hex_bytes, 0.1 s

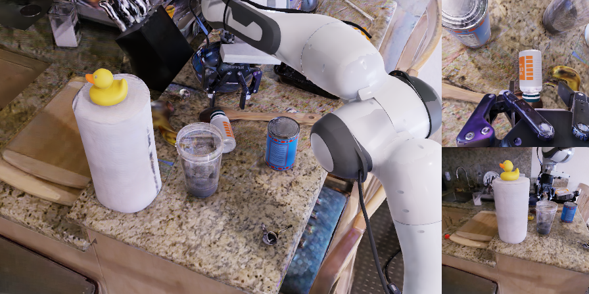R 14 885 970, -14 94 -32, -96 -21 -20, 72. Camera 983, 0 73 69, 100 0 0

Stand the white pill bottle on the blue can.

80F80084F8087E87FB31F
